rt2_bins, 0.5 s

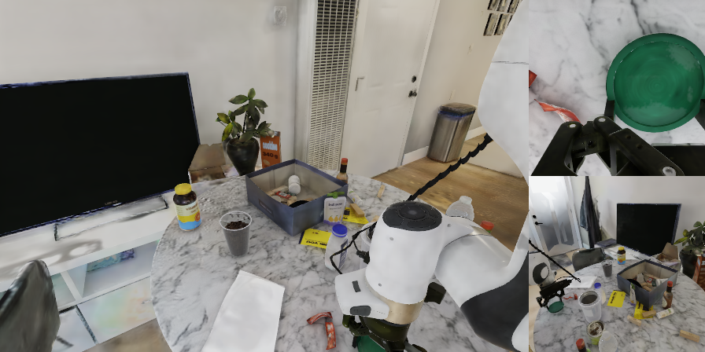R 327 254 29, -2 0 -100, -100 4 2, 75. Camera 264 596 583, 65 -61 -46, -69 -72 -2

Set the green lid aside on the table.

0 129 128 112 128 128 128 154
